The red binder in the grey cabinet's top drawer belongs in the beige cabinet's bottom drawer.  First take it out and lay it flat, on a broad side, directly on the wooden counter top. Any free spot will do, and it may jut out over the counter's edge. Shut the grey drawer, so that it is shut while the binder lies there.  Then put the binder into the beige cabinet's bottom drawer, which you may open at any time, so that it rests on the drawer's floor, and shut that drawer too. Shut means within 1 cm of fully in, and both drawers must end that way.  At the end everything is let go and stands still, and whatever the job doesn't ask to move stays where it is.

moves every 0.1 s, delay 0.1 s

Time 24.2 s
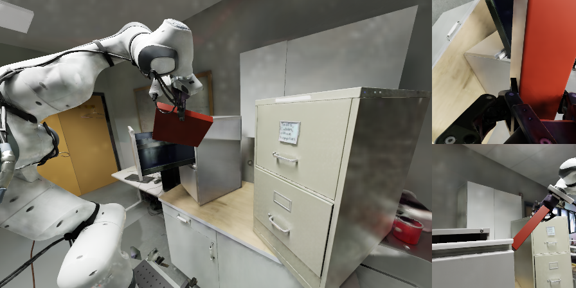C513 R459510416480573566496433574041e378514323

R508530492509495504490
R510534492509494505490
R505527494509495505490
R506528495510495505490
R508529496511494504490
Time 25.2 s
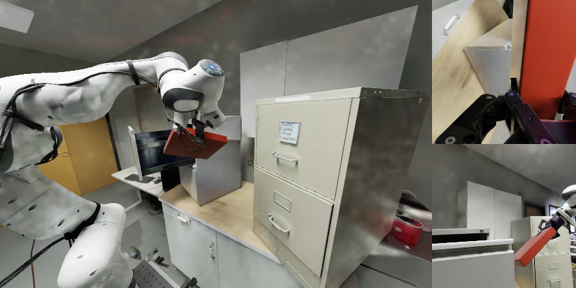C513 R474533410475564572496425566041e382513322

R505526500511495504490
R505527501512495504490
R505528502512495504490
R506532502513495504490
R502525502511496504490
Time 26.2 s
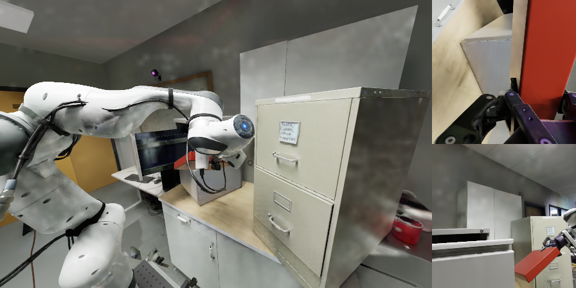C513 R489562406469551580498415553041e395510324

R499528505512497503490
R500532505513497503490
R496524506511497503490
R495526506511497504490
R495527508512497503490
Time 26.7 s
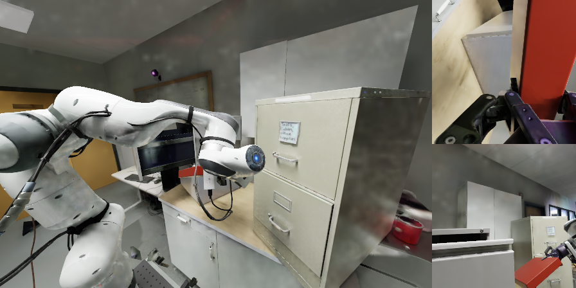C513 R494576405468546583498412548041e403509326

R495531508513498503490
R494524508512498503490
R493526509511498503490
R493527510512498503490
R494530512512498503490
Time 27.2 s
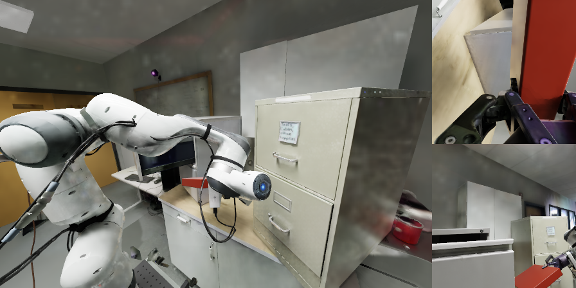C513 R497592405467540586499409542041e415510331

R492523511511498503490
R492525512511498503490
R492525514512498502490
R493528516513498502490
R492520514512498502490
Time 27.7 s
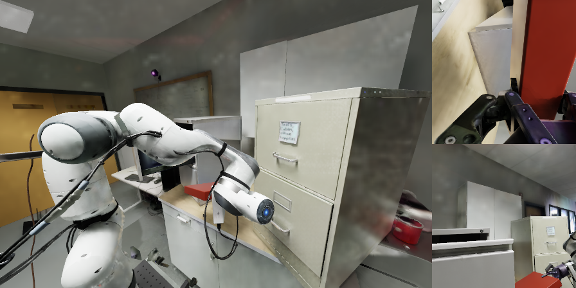C513 R499607408467535588499407536041e426512336

R492522516512498503490
R492522517512498503490
R494523519513497502490
R493515517512497502490
R492516519513497503490
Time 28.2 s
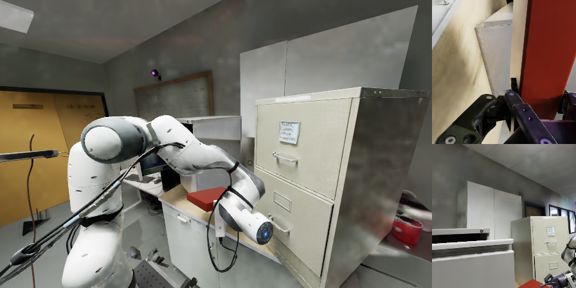C513 R500622411467531589499406533041e437517342

R492517521514497503490
R492520523514497503490
R491513520513497503490
R491515519514498503490
R492516519515499502490
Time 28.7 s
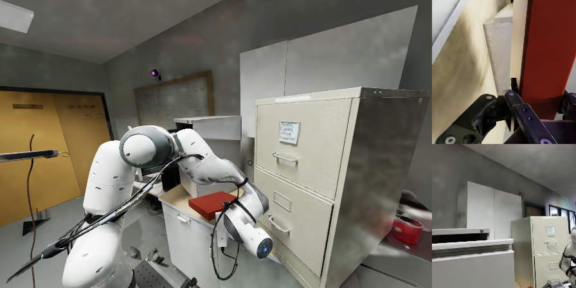C513 R501638416466526590499404528041e450526350

R492519519515500502490
R492511516514499502490
R492513514515501502490
R493514513516503502490
R493518512518505502490
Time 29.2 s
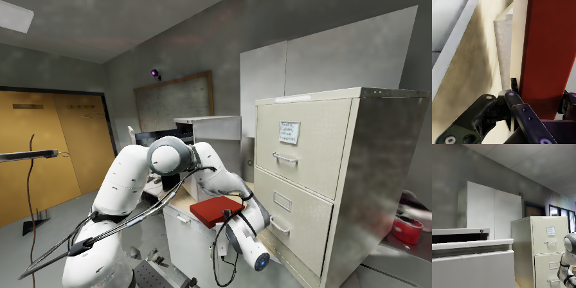C513 R500651420468522592498403523041e460535355

R492511510516504502490
R491513507516506502490
R492514506517507502490
R492515505518509501490
R492509504517508501490
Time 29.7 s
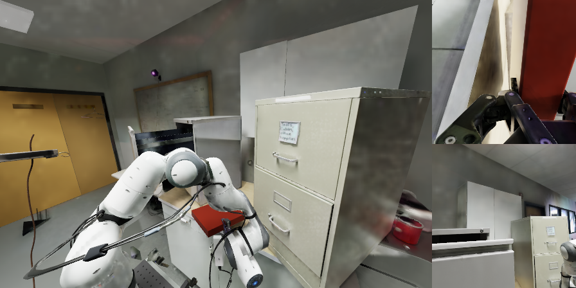C513 R499666421474515596499401515041e468546357

R493507504515506501490
R495501504513505501490
R496497505512504501490
R497497505510503501490
R497497504509503502490
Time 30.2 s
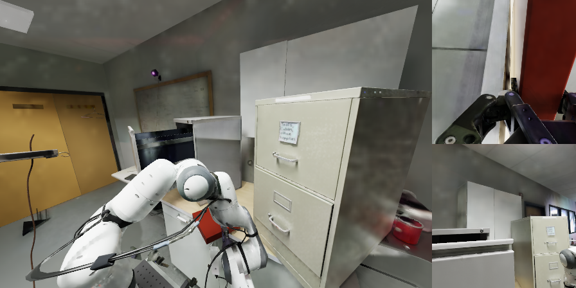C513 R498675421479508597498400508041e474556357

R496497503508503502490
R496498503507503502490
R496499502506503502490
R496499502505503502490
R495501502505503502490
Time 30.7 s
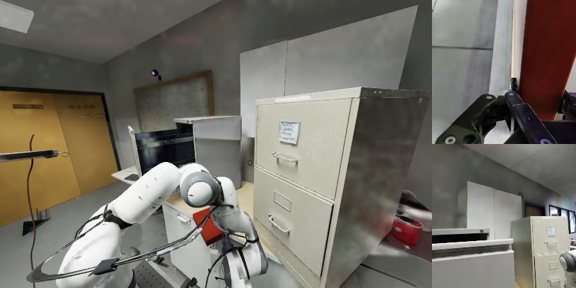C513 R498678421480504598499400504041e477560357

R495500502505502501490
R495498502504502501490
R495497502504502501490
R495497502503502501490
R495497502503502501490
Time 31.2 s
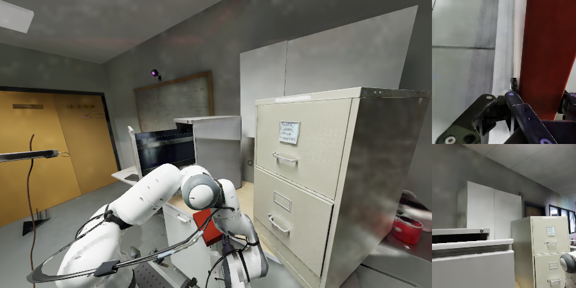C513 R498678421481503598499400503041e477562357

R495497502503502501490
R495497502503502501490
R494496502503502501490
R494496501
R494496501
R494496500
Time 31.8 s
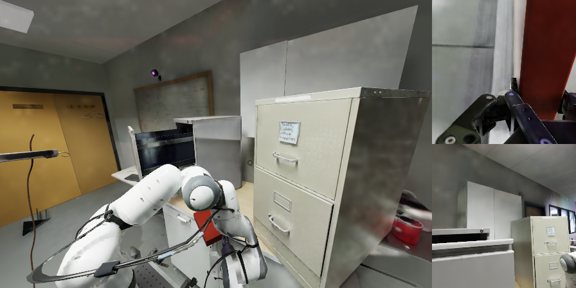C513 R498678422483501599499400501041e478563357

R495496499
R497496499
R499496499
R500496499
R500496499
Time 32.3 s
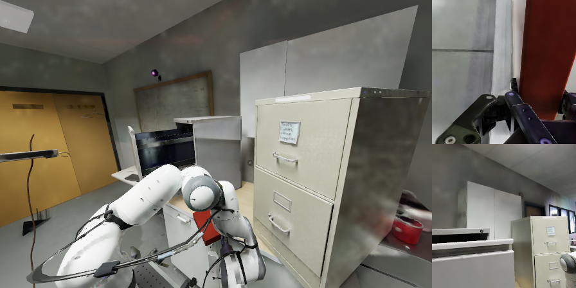C513 R497678422483500599500400500041e478563357

R501497499
R501497499
R501497499
R501497499
R501497499
R500497499
R501497499
R501497499
R502497500
R502497500
R502497500
R502497501
R502497501
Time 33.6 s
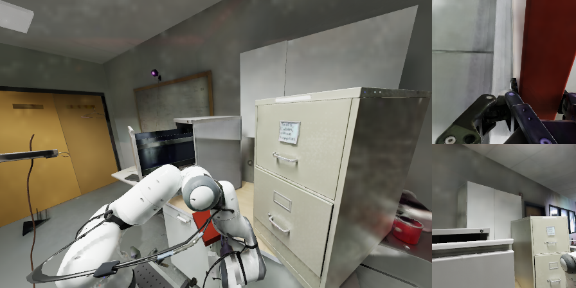C513 R497678421483500598500400500041e478563357

R501497501
R500498501
hold
hold
hold
R499500500500500500531
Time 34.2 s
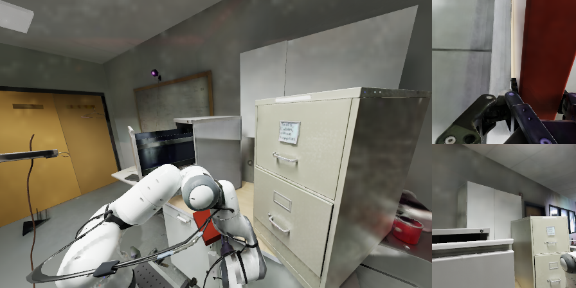C513 R497678421483500598500400500041e477562357

R499500500500500500531
R499500500500500500531
R500504500499500500523
R500506499498500500513
R499509498
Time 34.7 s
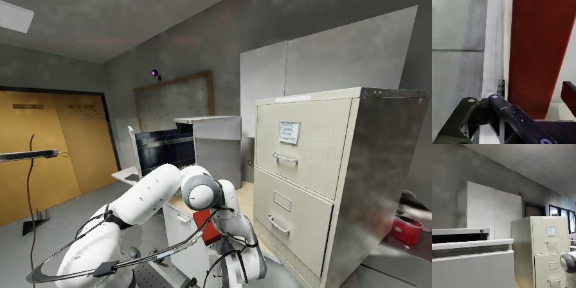C513 R497675422482498598500400498072e477562357

R499510498
R499510498
R499509499
R500508500
R500506501
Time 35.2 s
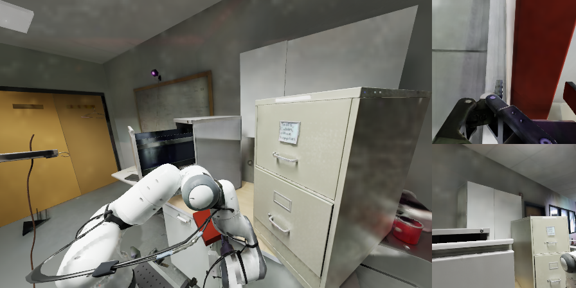C513 R497676421483500598501400500072e477562356

R500504501
R500503501
R505497489497497497500
R511491476494494495500
R516487470492493494500
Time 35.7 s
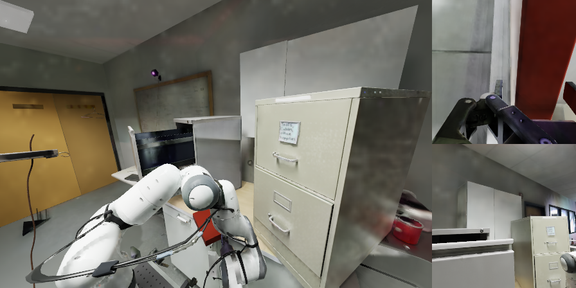C513 R497678419480502598500400502072e477560356

R518477474489490492500
R516471482485487490500
R512467493482484489500
R508464502481483489500
R502462508480482488467
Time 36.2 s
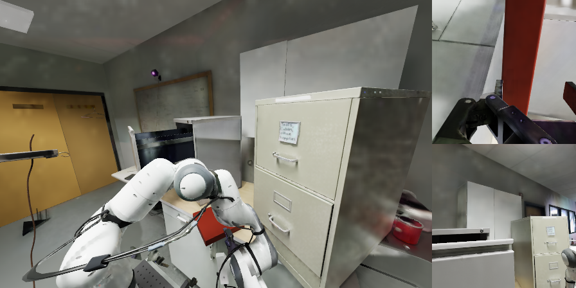C513 R503671411466521592486403518072e471550356

R497462510480483488467
R488457510480483488471
R480453510481484488481
R466444510482486488491
R455438511483488488500
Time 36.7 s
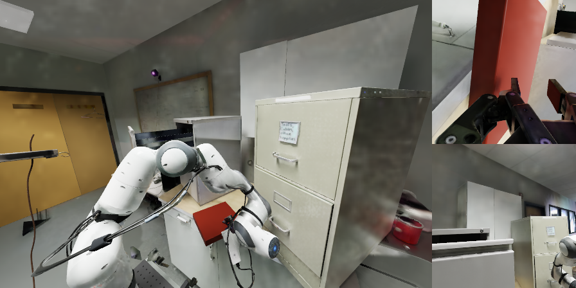C513 R499656415451551571463415537040e455533359

R462451507489493492500
R472465503494497495500
R483482497
R490495493
R493500494
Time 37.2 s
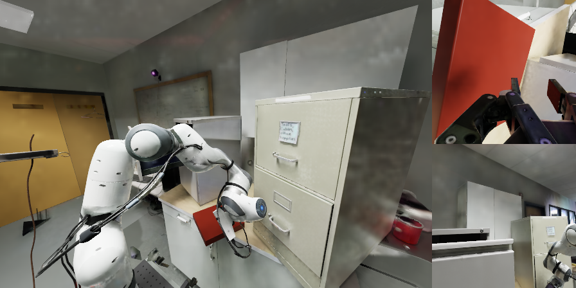C513 R492646417452560564456420541040e442522356

R495499497
R496497500
R498496502
R499495502
R499496501
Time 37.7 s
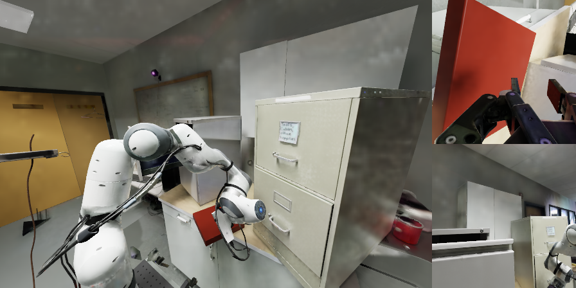C513 R491646417451560564456420541040e441521356

R500498500
hold
hold
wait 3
R484484505497498498500
R468467509494496495500
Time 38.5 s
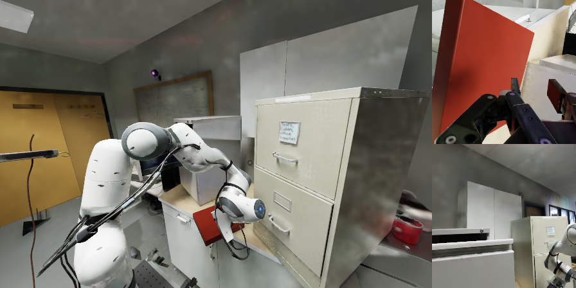C513 R490645417451561563455421542040e436518352

R451452512493495494500
R441440514493496492500
R435437511495497492500
R433439507495498491500
R432443502496498490500
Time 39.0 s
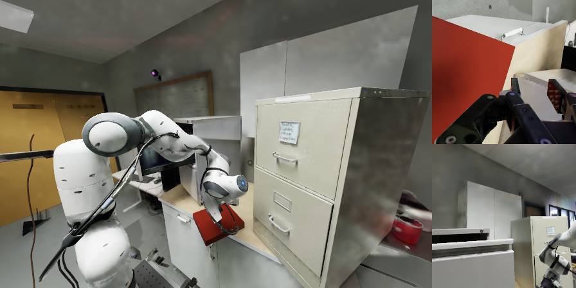C513 R473628423453569555447428545040e420512340

R432447500496498489500
R432449497497499488500
R432451495497499487500
R432453492497499485500
R432455490498499483500
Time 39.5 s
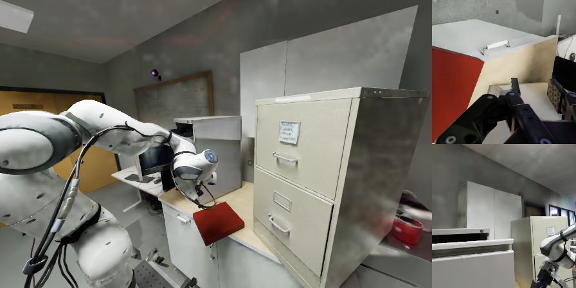C513 R448609425461578549436439546040e395513315

R432457488498500482500
R432459486499500481500
R440466485500500482500
R448472484500500484500
R454477483499500486500
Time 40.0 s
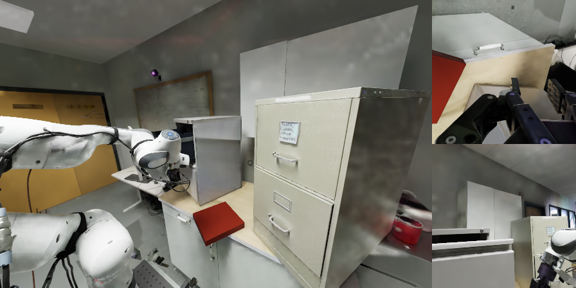C513 R423593423480585548422456545040e373529292

R466484485498500490500
R465485486498499490500
R463485487498499490500
R457483487497499488500e477542479
R464487488497499490500e479535485
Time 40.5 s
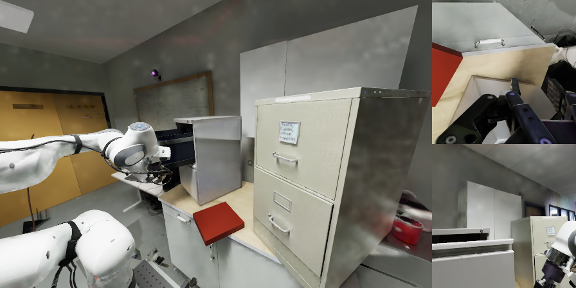C513 R411587420490586549417465544040e365542281

R463486489498500489500
R461484491498500489500
R454482492498499488500
R460485493498499491500
R458486495498500490500
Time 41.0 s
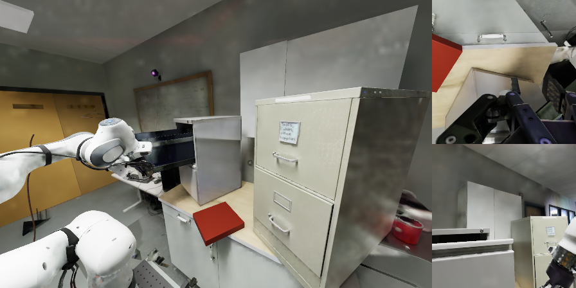C513 R398581418503586551413477544040e361555275

R457488497499500489500
R452489499499501488500
R459492498498501490500
R458495502500501490500
R456497506501502490500
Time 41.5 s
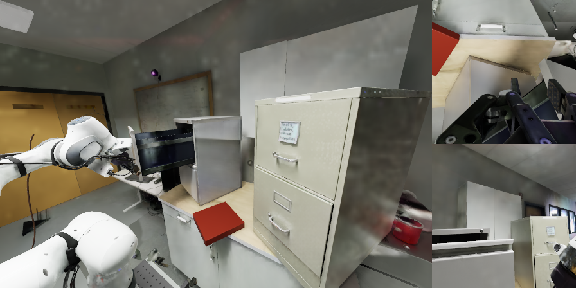C513 R385577419515583554411487545040e359563272

R451499510502502489500e492508503
R458500510502501491500e495502503
R459503516504502491500
R461506522506502491500
R459509528507503490500
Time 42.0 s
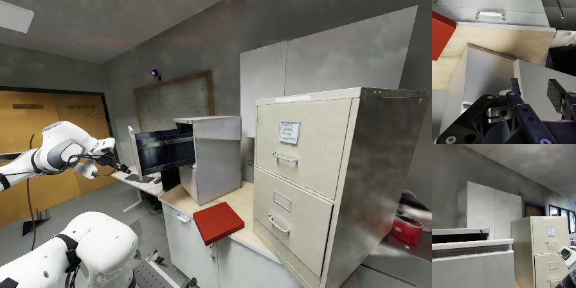C513 R371577423527576559412495547040e357568271

R465509524505503492500e486498512
R476510532505503493500e480493519
R486509541506503493500
R492510545505503493500
R498510539501503495500
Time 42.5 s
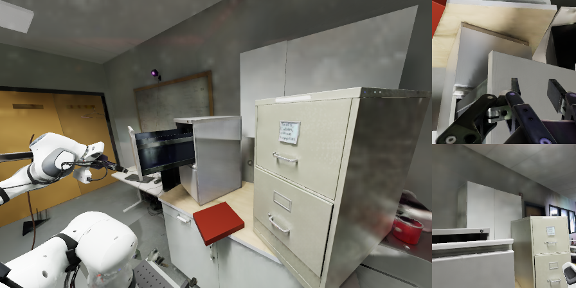C513 R365579433538564567414498550040e352570274

R501509531498501498500
R501507523497500500500e489477521
R499507518496498502500
R498508515495497502500
R499508514495498501500
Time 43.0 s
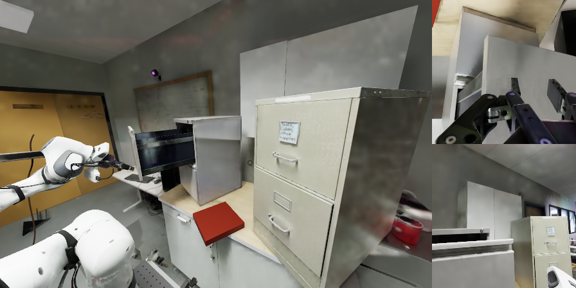C513 R368579440541561568415499553040e347568280

R503508514495498501500
R506507514495498500500
R512506517495498500500
R516506520495498500500
R526506527495498500500
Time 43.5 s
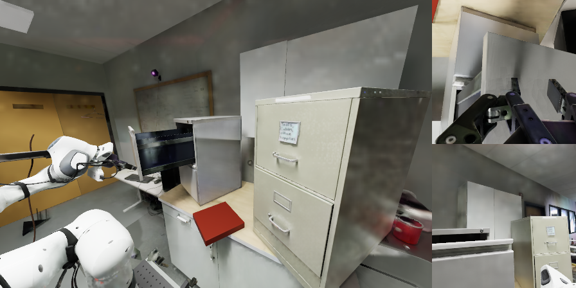C513 R371579442541562567415499553040e346564283

R536506533496498500500
R531506530496498500500
R535506532496498501500
R536505534496498501500
R530505530496498502500
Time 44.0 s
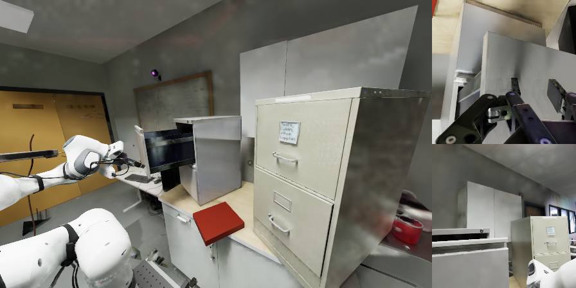C513 R382580449542561567415500552040e345557290

R534505532496498502500
R536505534496498502500
R531505530496498502500
R534505533496498502500
R537505535496498502500
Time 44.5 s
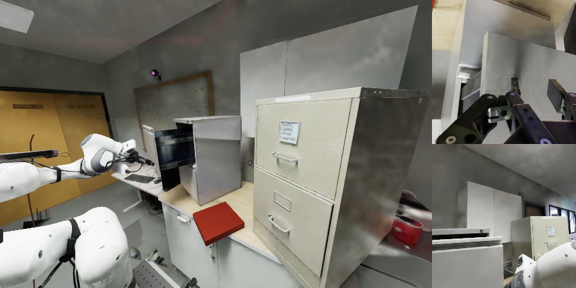C513 R393580457542561567415501552040e344548299

R532505532496498502500
R535505534496499503500
R538505536496499503500
R532505532497498503500
R536505535497498503500
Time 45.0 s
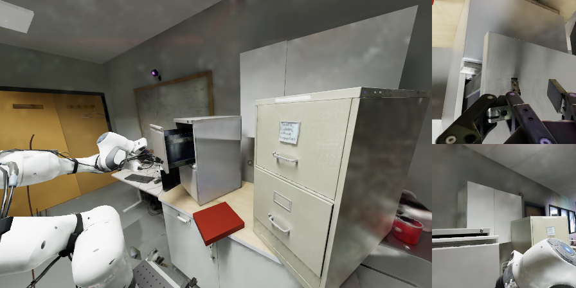C513 R404580465542562567415501552040e346539310

R538505537497498503500
R533505533497498502500
R536505536497498502500
R539505538497498502500
R533505534497498502500
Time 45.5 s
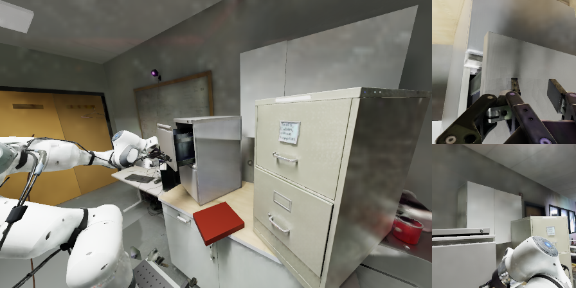C513 R416580472542562567415501552040e350531322

R536505536497498502500
R538505538497498502500
R533504534498498502500
R536503536498498503500
R539503538498498503500
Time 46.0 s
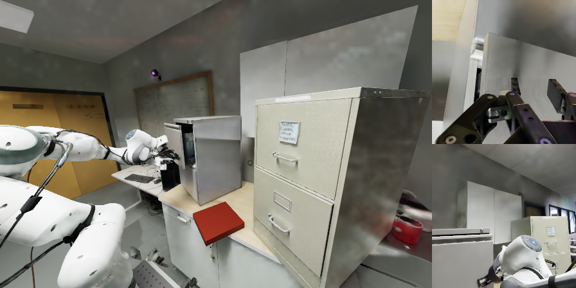C513 R428580481542562566415502553040e357524336

R533502534498498503500
R534501535499498503500
R534500535499497503500
R531499532499497503500
R528498529499497503500
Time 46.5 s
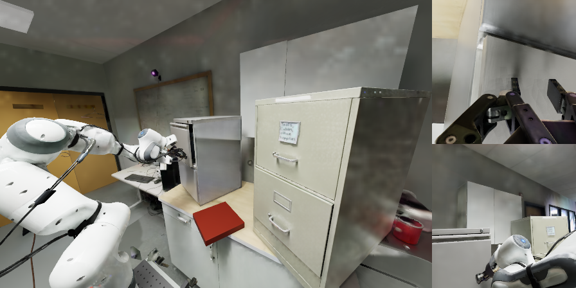C513 R439582489542564565415502553040e365521345

R522497525500497503500
R517496521500497502500
R511496517500497502500
R508496514
R506495513
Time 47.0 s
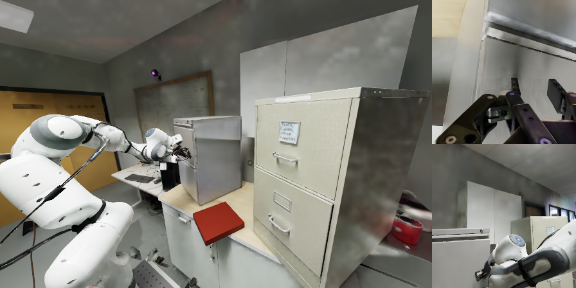C513 R443582492541564565415501552040e370519350

R506495512
R499492507
R492490501
R481486494
R474485488
R470488483
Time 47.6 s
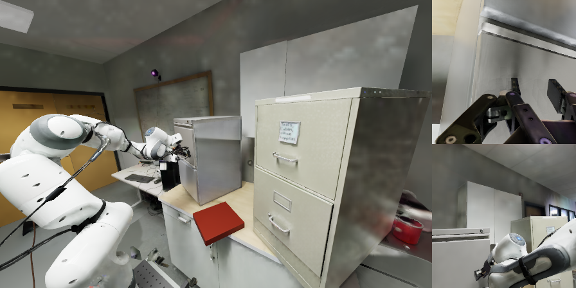C513 R440579492540563567414501551040e369519348

R477494483
R481497482
R485498482498502501500
R487499483498502502500
R487499485498502502500e487506483
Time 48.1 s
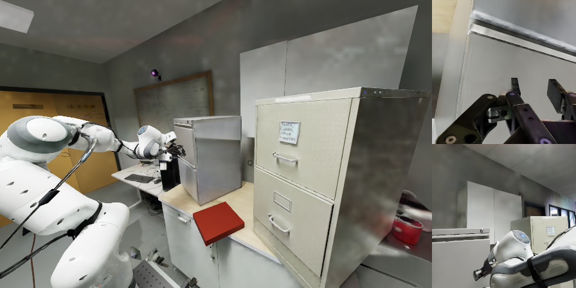C513 R433576488540562567413502549040e364520342

R488499486498502503500
R489500487498502503500
R490500488498502503500
R490500488498502503500
R491501489498502502500
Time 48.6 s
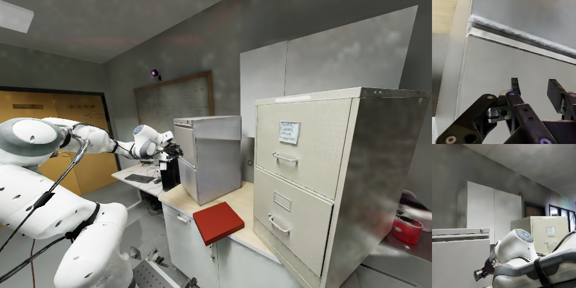C513 R429575486539562568413501550040e362521338

R493502490498502502500
R495503491498502502500
R496503492498502503500
R497503493498502503500
R496503494497502503500
